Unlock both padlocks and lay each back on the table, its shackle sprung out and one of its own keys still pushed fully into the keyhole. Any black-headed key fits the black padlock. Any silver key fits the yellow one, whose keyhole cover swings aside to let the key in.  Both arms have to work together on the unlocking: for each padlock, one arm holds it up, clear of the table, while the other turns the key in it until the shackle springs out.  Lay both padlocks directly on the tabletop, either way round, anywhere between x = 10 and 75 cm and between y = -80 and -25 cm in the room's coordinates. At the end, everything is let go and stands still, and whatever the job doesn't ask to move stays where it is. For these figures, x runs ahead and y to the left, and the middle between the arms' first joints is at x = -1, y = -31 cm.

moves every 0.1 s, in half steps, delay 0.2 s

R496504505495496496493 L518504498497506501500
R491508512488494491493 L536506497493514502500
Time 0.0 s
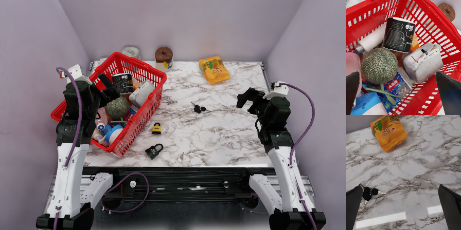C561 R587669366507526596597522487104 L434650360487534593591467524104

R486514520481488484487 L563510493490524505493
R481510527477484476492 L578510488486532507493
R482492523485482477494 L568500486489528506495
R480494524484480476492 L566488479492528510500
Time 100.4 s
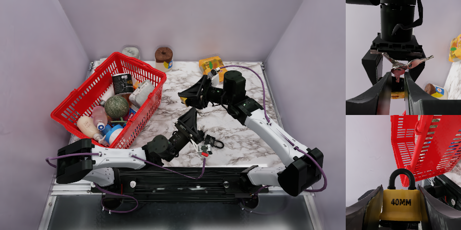C561 R510655357412525540528596500046 L525654338572475565533594500016

L501504503
hold
hold
hold
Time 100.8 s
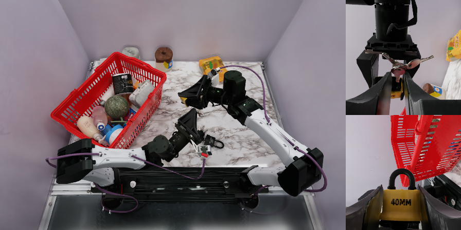C561 R510655357412525540528596500046 L525655338573477565532595498016

hold
L499498504
L497500507
L496500509
L494500509
L496500505
L496500505
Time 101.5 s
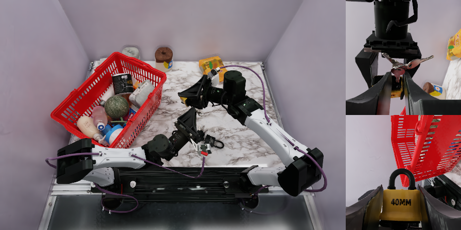C561 R510655357412525540528596500046 L524655340572477565532595499016

L494500504
L493500506
L491500505
L492500503
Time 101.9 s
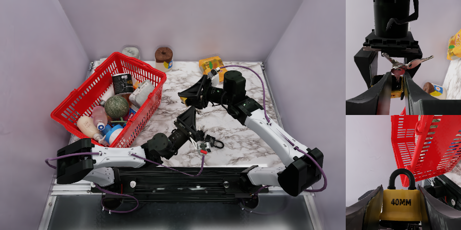C561 R510655357412525540528596500046 L524655341572477565532595499016

L492502503
L492502503
L491502507
L488502508
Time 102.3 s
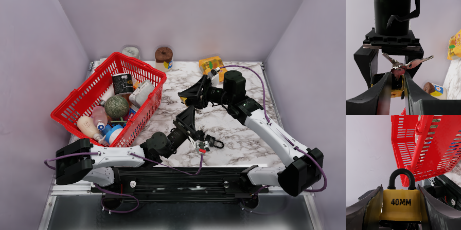C561 R510655357412525540528596500046 L523655342572477565532595499016

L487502510
L487504512
L484504513498494499490
L483504515498494499490
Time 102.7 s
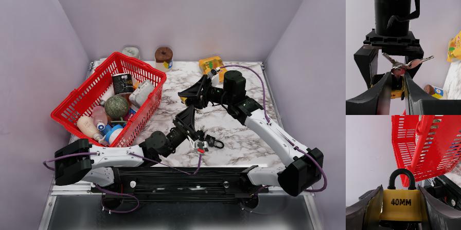C561 R510655357412525540527596501046 L523655342574476563532595498016

L480504518498492499490
L479504520498492499490
L477504521498490499490
L476504523498490499490
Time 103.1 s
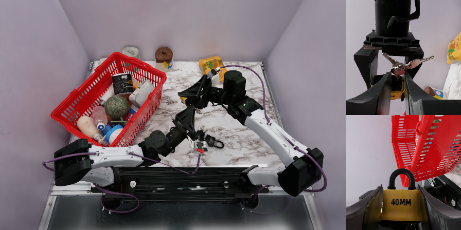C561 R510655357412525540527596501046 L523655342575476561532595498016

L476504523498488499490
L476504523496488499490
L500500500500500500490
hold
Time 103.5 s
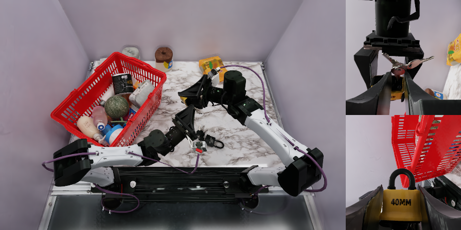C561 R510655357412525541527596501046 L523655342576476560532595497016

hold
L497500503
L497500503
L491496505
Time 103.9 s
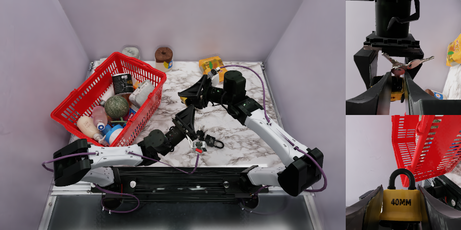C561 R510655357412525540527596501046 L524655342577476560532595497016

L487492506
L485486505
L485480505
L485474505
L484466507
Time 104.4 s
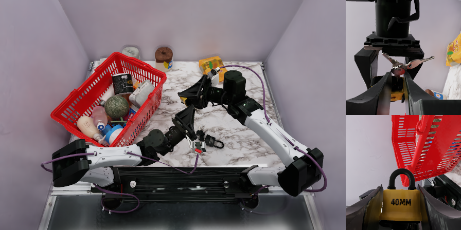C561 R510655356412525540527596501046 L523655342577477559531595497016

L487462506502496494490
L487458506502494494490
L492456503503494493490
L493454502504494491490
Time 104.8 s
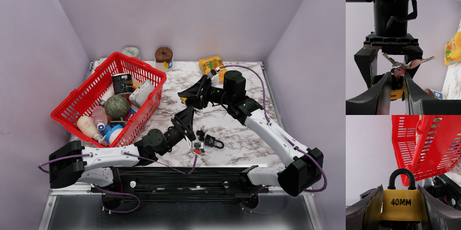C561 R510655356412525540527596501046 L523655341579480558528596496016

L496454499504494489490
L498452493503494488490
L502450490504494489490
L502448490504494489490
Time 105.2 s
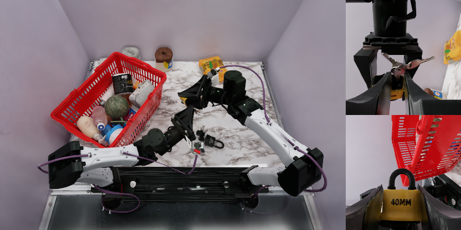C561 R510655356412525540527596501046 L523655341579481558527596495016

L505446487505496487490
L507444483505496487490
L509440482507498488490
L508438484507498488490
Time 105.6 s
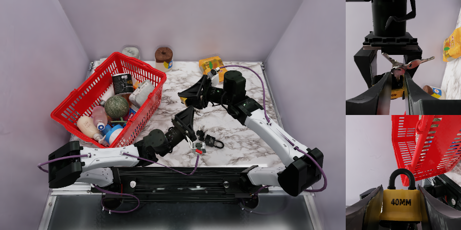C561 R510655356412525540527596500046 L523655340578482560526596494016

L506436490507490488490
L503434493504480489490
L500436494504482491490
L498444499504486495490
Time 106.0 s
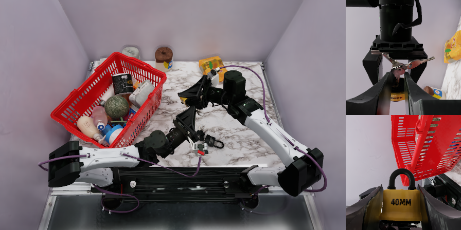C561 R510655356412525540528596500046 L524651339576480561529596495016

L495456502504490500490
L496460500504494500490
L494460498
R498496499 L493458497
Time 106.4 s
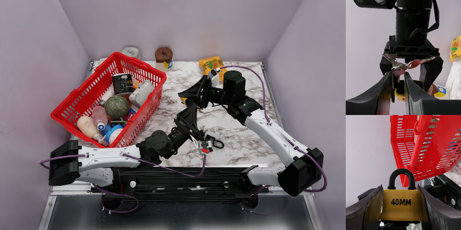C561 R510655357412526540528596499046 L524646338573479565531595497016

R498496499 L493458495504498495490
L494458493504498495490
R498496499 L499464491504498495490
L503468488505498493490
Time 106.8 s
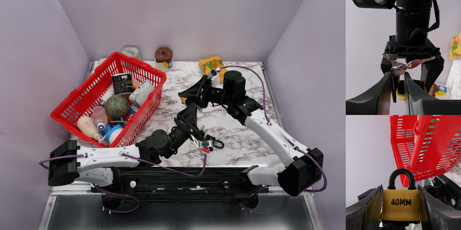C561 R510655357412526540528596499046 L524646338573480566529596496016

L508478484505498493490
L516490481505500493490
L522502483507500494490
L522512487507500494490
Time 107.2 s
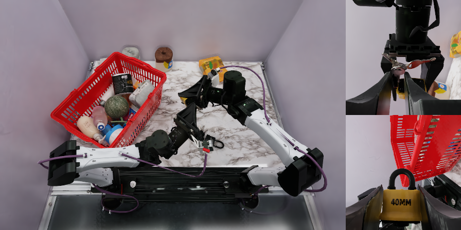C561 R510655356412526540528596499046 L524646338572481567529596496016

L519518490506500496490
L511514489506500496490
L508510490506500496490
L506508491506502496490
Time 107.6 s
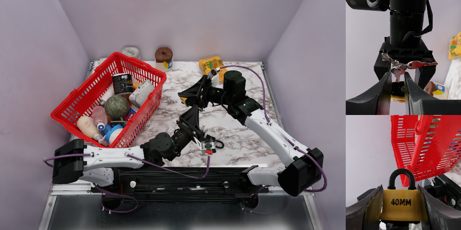C561 R510655357412525540528596500046 L526648338571479567530595497016

L507514494
L507512494
L505508498
L502504501
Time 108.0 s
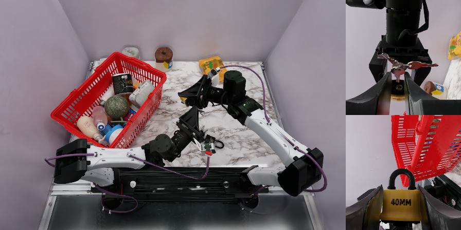C561 R510655357412525540527596500046 L526650338571478567532595498016

L501502503
hold
L503496497
L505494493
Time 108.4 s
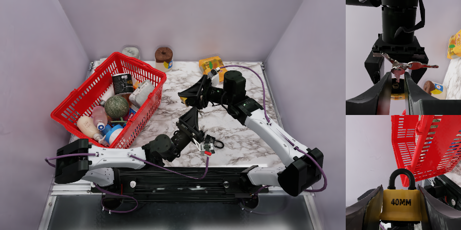C561 R510655357412525540527596500046 L525652338571478567531595498016

L504496495
L504496495
L503498497
hold
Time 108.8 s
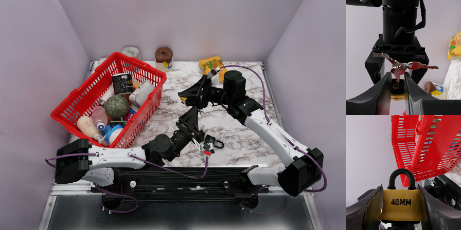C561 R510655357412525540527596500046 L525651338571477567532595498016

hold
L502504501
L502506501
L502504501
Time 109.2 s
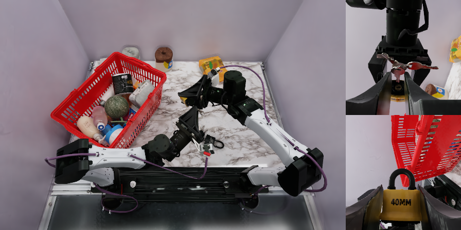C561 R510655357412525540527596500046 L526650338571475565533594499016

L502504501
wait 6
L494502504497500501490
L491504507
L491504507
L487502510
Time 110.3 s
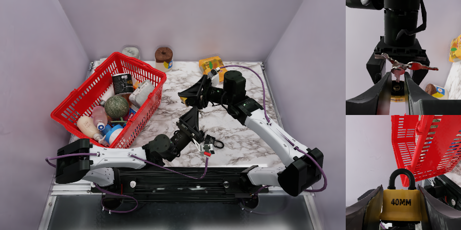C561 R510655357412525540527596500046 L526651338572476566532595499016

L488500508
L487498510
L486496507
L488492504
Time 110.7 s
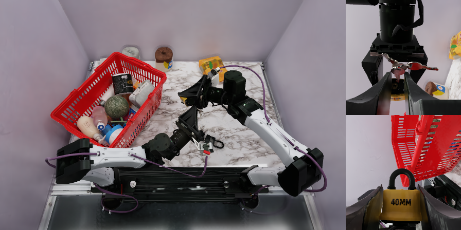C561 R510655357412525540527596500046 L525653340571478566530595499016

L491490501
L493490497497504497490
L493492497497504497490
L493492497497502497490
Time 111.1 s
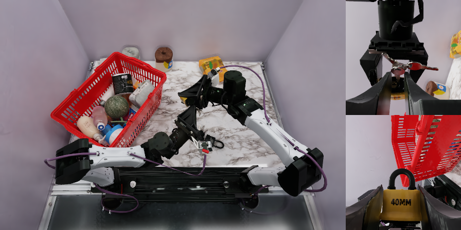C561 R510655357412525540527596500046 L524653341571478566530595500016

L492490499498502495490
L494492500
L496496500
hold
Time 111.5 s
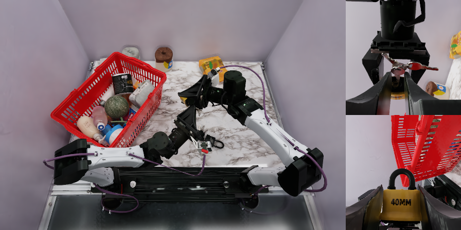C561 R510655357412525540527596500046 L524652341572478566531595499016

hold
hold
hold
hold
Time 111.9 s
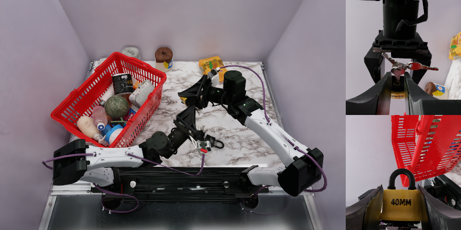C561 R510655357412525540527596500046 L523652341572477566532595498016

hold
L499500502
L499502504
L496502505
L495502507
L495500507
L495496507
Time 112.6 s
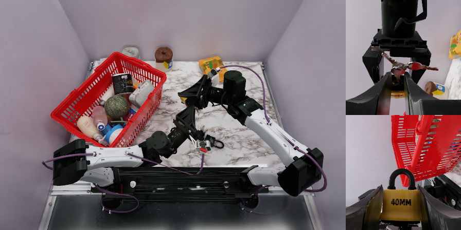C561 R510655357412525540527596500046 L523652341572478566531595498016

L497496503
L495496502
L495498502
L496498500
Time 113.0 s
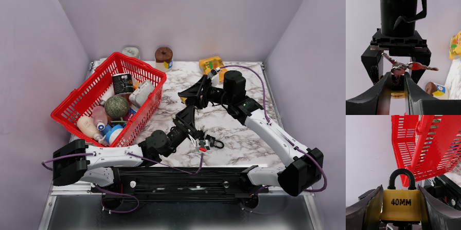C561 R510655357412525540527596500046 L523652342572478565531595498016

L495498502
L497498503
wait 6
L500498500
L498496499
L498496499
L497494501
L498494499
L498494499
L500496500
L500498500
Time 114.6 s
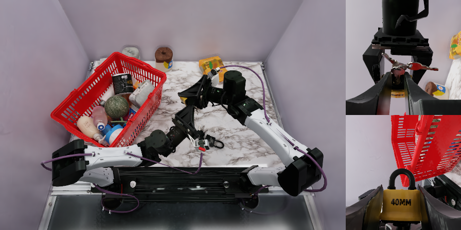C561 R510655357412525540528596500046 L522652342572477565531595498016

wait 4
L499498502
L497500503
L496500505
L495500507
L493500508
L493502506
L494502504
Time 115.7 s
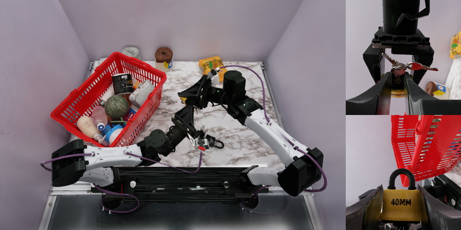C561 R510655357412525540528596500046 L522652343572477566531595498016

L494502504
L493502508
L491502507
L493502506503506499490
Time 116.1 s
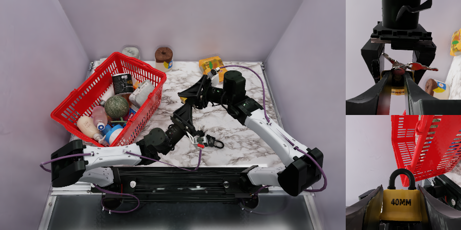C561 R510655356412525540527596500046 L520652345571478567531595498016

L490504509
L489504511
L486504514
L483504517
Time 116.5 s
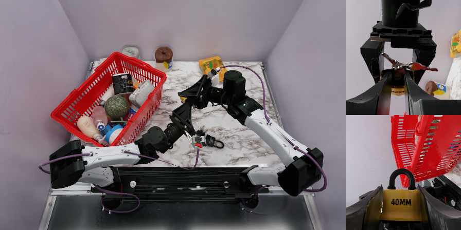C561 R510655357412525541528596500046 L520652345573478565531595498016

R500498496 L481504521
R500500496 L479506522
R498498493 L475506525499494497490
R498498493 L475504525499492497490
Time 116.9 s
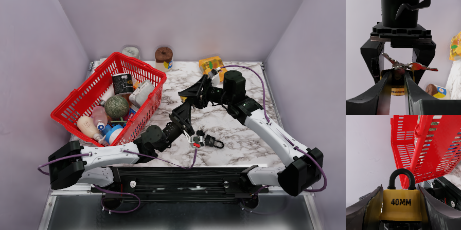C561 R510655358413526542528596500046 L520653346575478562531595497016

R498496493 L476504523497490497490
R498496493 L476504523497488497490
R499496491 L474504522497486497490
R499496491 L474504522497486497490
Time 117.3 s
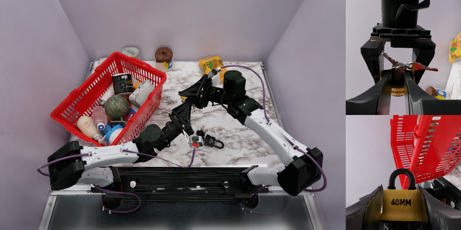C561 R511655358413526542528596500046 L520653346577478560530595497016

R498496493 L474504522499486497490
R498496493 L476504523498486499490
R498496493 L500500500500500500490
R498496493
R498498493
R498498493
R498498493 L491502512
R498498493 L483504521498496499490
R498498495 L482506525498494499490
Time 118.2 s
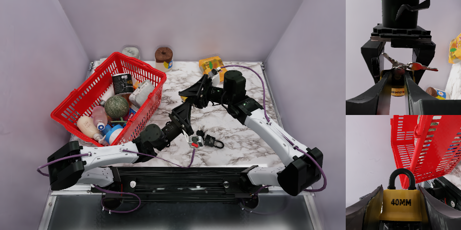C561 R511655358413525542528596500046 L520653346577477560531595497016

R498500493 L478508528498492499490
R497500492 L479508526489492511490
R497502492 L479510526480492522490
R495502491 L479510526474492533490
